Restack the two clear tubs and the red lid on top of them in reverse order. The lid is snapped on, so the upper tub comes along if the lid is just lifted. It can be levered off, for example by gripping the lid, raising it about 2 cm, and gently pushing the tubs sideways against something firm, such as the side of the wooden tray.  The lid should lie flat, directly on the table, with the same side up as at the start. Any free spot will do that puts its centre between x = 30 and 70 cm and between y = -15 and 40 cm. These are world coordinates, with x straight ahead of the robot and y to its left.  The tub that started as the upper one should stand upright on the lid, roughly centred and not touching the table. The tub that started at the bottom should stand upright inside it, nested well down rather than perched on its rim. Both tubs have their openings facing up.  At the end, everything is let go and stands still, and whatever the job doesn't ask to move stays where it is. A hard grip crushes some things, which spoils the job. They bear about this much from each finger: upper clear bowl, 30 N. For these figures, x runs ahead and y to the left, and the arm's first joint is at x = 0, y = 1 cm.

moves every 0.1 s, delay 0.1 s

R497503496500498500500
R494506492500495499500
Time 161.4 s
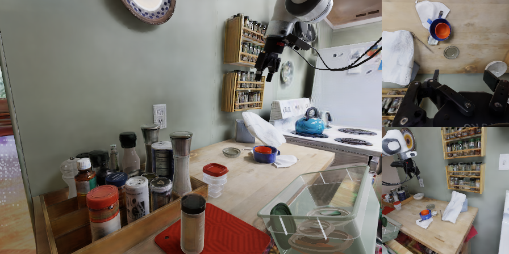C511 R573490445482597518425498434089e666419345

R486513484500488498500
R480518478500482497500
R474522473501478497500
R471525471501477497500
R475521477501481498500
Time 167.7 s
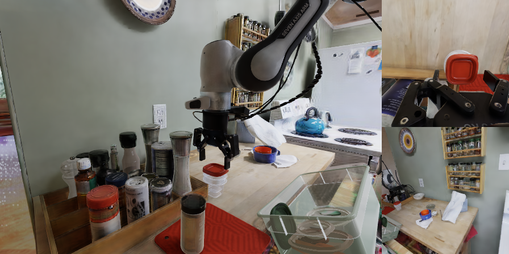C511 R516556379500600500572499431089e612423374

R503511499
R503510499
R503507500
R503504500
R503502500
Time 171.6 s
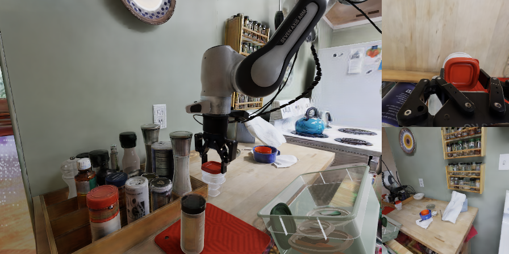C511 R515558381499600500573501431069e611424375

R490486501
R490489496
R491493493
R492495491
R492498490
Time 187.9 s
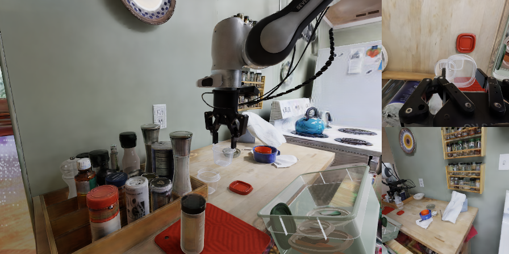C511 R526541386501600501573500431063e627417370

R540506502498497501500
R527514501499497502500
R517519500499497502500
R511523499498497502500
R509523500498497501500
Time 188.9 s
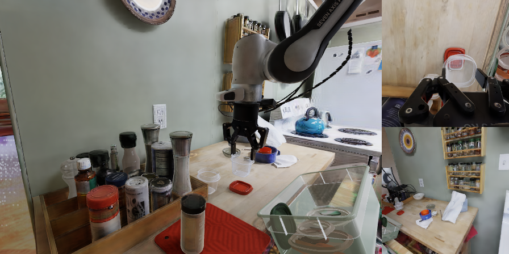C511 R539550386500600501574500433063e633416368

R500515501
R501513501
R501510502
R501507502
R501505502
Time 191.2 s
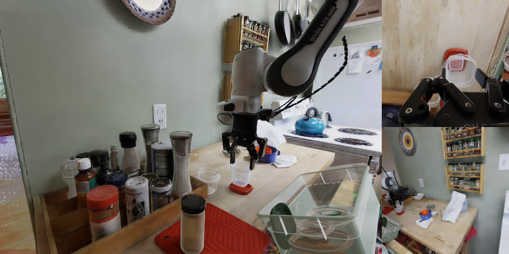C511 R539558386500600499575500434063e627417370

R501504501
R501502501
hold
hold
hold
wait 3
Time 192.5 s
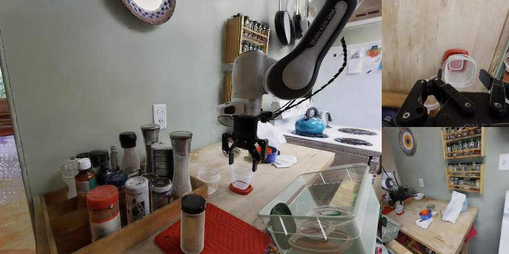C511 R539560386500600500575500434081e626417371

hold
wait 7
R500490500
R500481500
R492476499
R485473498
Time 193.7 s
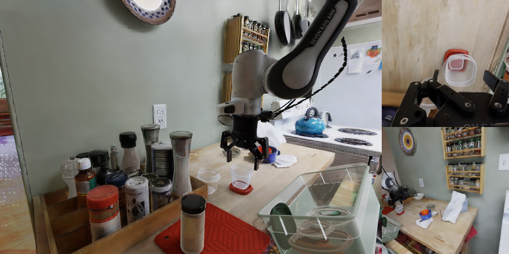C511 R539559386499600500575500434089e626417371

R473478495
R462485492499501498500
R458493491499502497500
R457500491499501497500
R461504491498501496500
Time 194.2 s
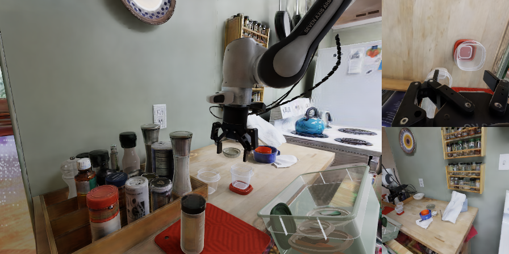C511 R529552386497600501575503434089e625418371

R466505492498501496500
R471504493498501497500
R476502494499501497500
R482501495499500497500
R486502495500500497500
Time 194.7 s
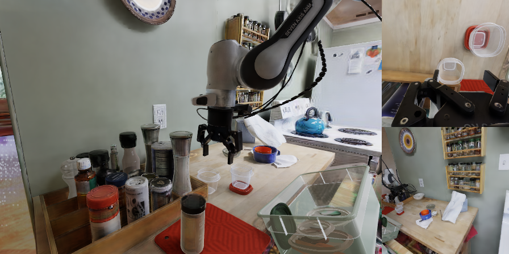C511 R518554384498600500574502433089e616421374

R489503496500500497500
R491505496500500497500
R492506496499501497500
R492506496499501497500
R493504497
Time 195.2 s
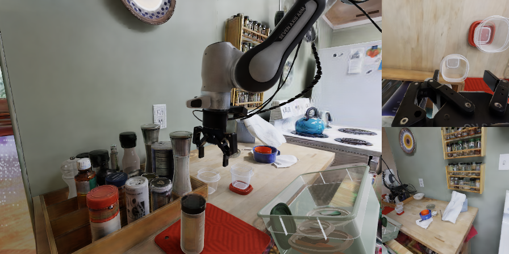C511 R515555384498600500573502432089e613423376

R495502497
R496501497
R497499497
R498499497
R498498497
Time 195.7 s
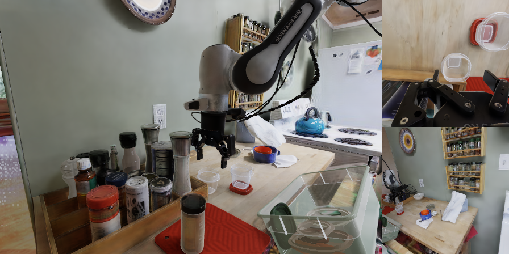C511 R514557384498600500573501432089e611424376

R499499498
hold
hold
hold
hold
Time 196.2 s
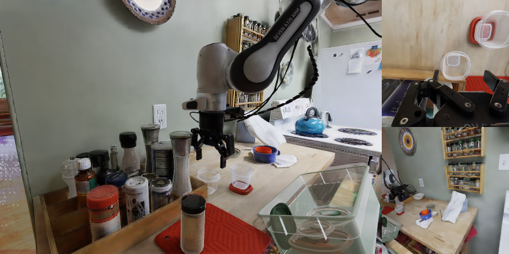C511 R513556383500600499573499432089e611424376

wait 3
R499504501
R498509502
R497512503500501500500
R496513502
R495513501
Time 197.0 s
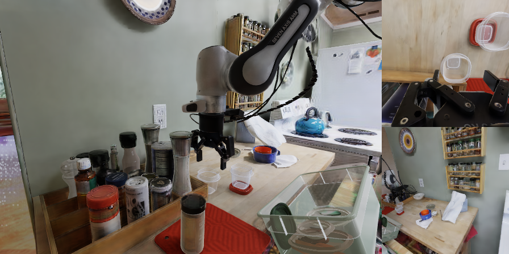C511 R514558384502600500573499432089e609425377

R494512500
R494511500
R494511500
R494508500
R494505500
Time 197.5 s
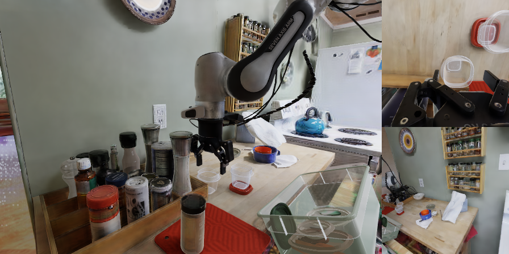C511 R514562384503600500573498431089e607426378

R494503500
R494501500
R496501500
R498501500
hold
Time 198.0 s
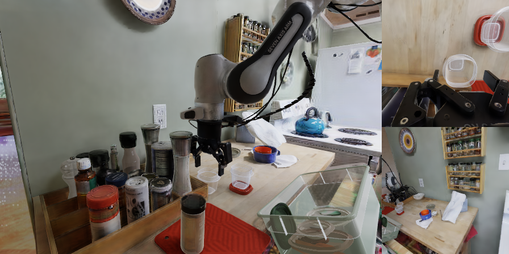C511 R512563384501600499573499431089e606427378

hold
hold
hold
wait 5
R502500500500500500473
R501500500500500500473
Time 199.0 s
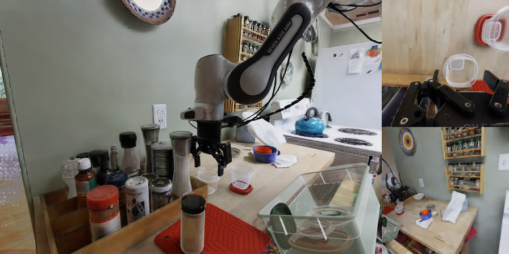C511 R512563384500600499573499431087e606427378

R501500500500500500477
R501499500500500500488
hold
hold
hold
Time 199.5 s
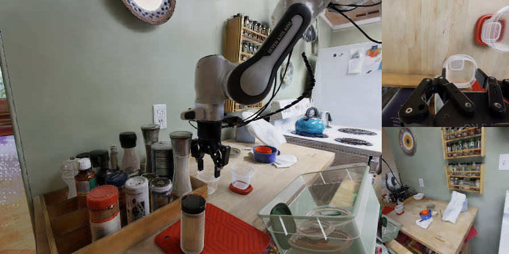C511 R512563384501600499573499431063e606427378

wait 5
R501491500
R501482500
R501464500
R502449499
R507440498
R509437497
R520448497498498499500
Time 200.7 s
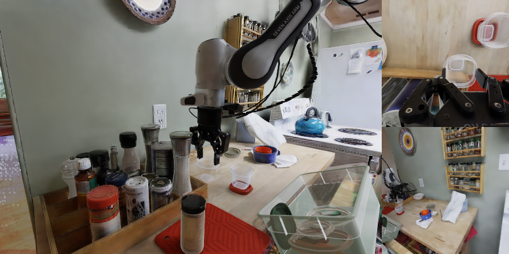C511 R512551385499600502572502430063e613423375

R529461498497497498500
R542478499497497498500
R550490500497497498500
R551496500497497498500
R539497498497497499500
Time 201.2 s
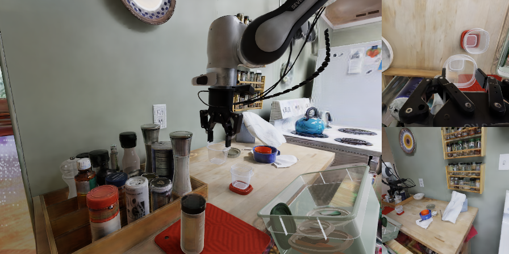C511 R522539386500600502572501431063e625418370

R532496498498497500500
R526496498498497501500
R523497499498497501500
R520497500497497501500
R516497500497497501500
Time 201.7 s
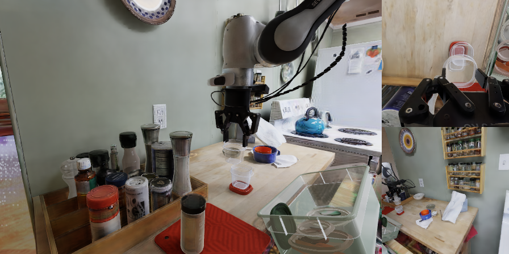C511 R533539386501600502573500432063e634415367

R511497500497498501500
R508499499498498502500
R506502498498498502500
R505504498497498501500
R505505498497497501500
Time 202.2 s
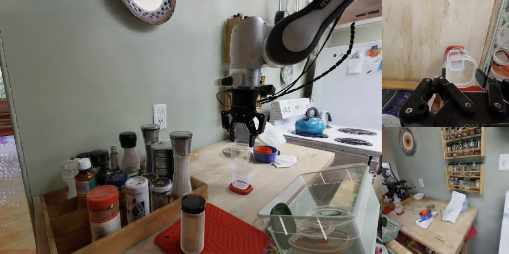C511 R538540387501600502574500432063e638415365

R502503498497498501500
R500500499497498501500
R499498499498498501500
R498497499498498502500
R498497499498498502500
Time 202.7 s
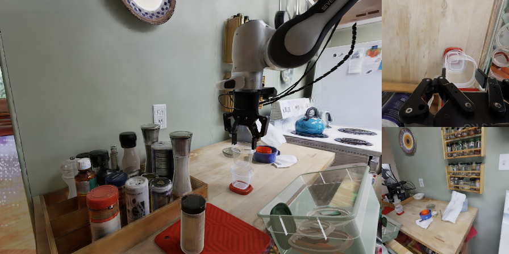C511 R540542387502600502574500433063e638415365

R498497498498498501500
R498497499
R498498499
R499499498
R499500498
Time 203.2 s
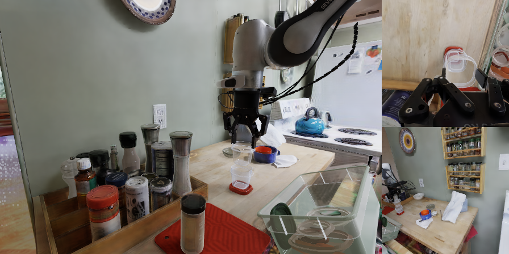C511 R539541387500600500575500434063e639415365

R499500498
hold
hold
hold
hold
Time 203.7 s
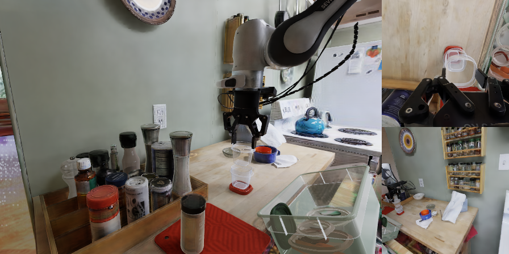C511 R539541386500600500575500434063e639415365

R499508500
R500517501
R500525500
R499530501
R499531501
R498526501
R498522502
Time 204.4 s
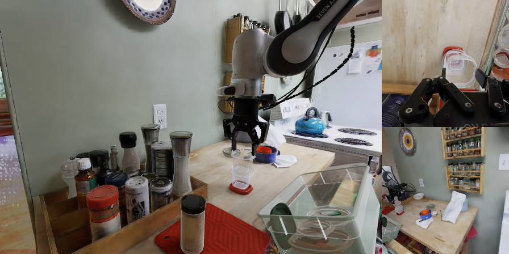C511 R539547386501600499575498434063e635415366

R499518502
R499517503
R500516503
R500516503
R500516503
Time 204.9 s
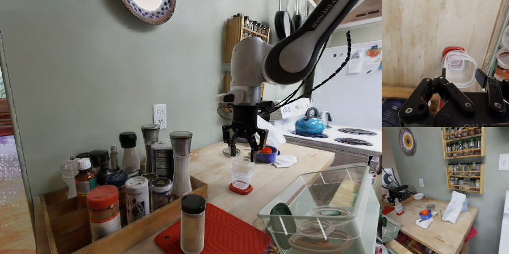C511 R539552386501600498575498434063e631416368

R500513503
R500510502
R500508502
R500506502
R500506503
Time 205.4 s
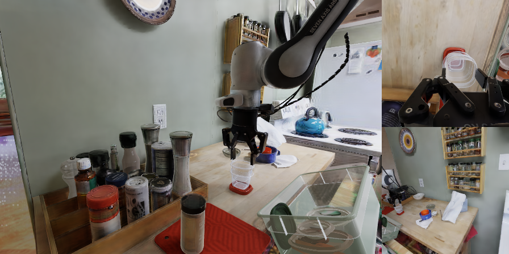C511 R539554386501600498575498434063e630416369

R500506503
R500506502
R500504501
R500502500
hold
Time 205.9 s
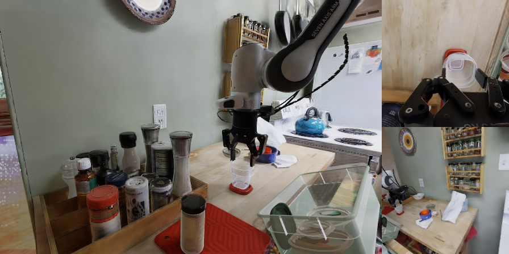C511 R539556386501600500575499434063e629417369

hold
R500499500500500501526
R500499500500500500526
R501499500499500500523
R501499499499500500513
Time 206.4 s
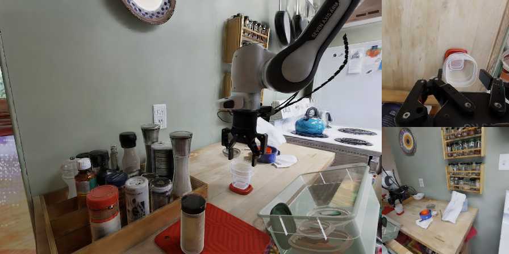C511 R539556387500600500575500434081e629417370

hold
hold
hold
hold
hold
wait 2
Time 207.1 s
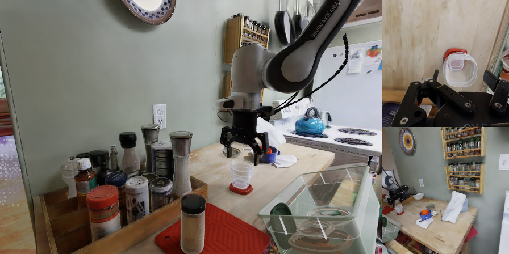C511 R539556386500600500575500433089e629417370

hold
R501491500
R501484501
R501468501
R502455501
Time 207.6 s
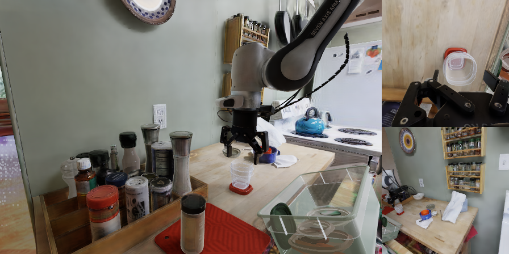C511 R539554386500600499575499433089e630416369

R501452501
R500454500
R500469500
R500483499
R500494499
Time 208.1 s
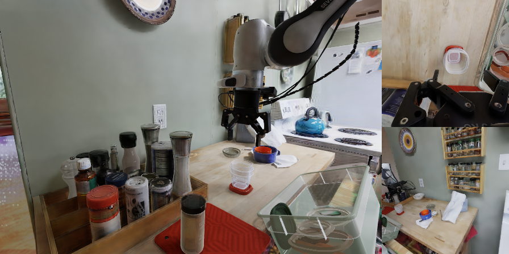C511 R539540387499600500575501434089e640415364

hold
hold
hold
hold
R497500500
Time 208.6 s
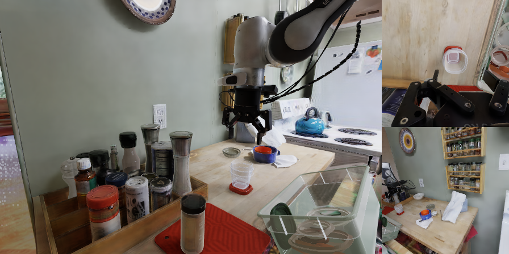C511 R540539386500600500575500434089e641415364

R497500500
R497501500
R498501500
hold
hold
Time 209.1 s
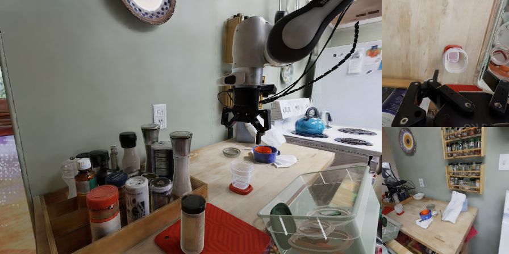C511 R539539386500600499575499434089e640415364

hold
hold
hold
hold
hold
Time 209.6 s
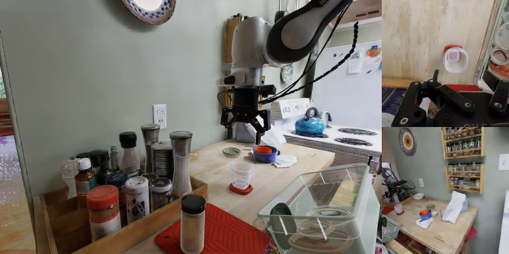C511 R539539386500600499575499434089e639415364

hold
hold
hold
hold
hold
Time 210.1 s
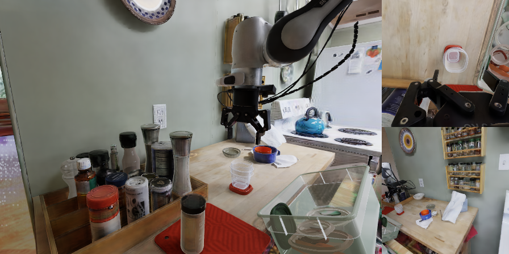C511 R539539386500600499575499434089e639415364

hold
hold
hold
hold
hold
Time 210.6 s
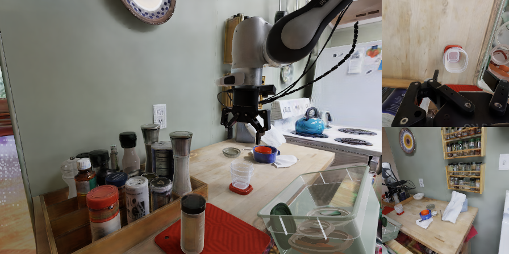C511 R539539386500600499575499434089e639415364

done
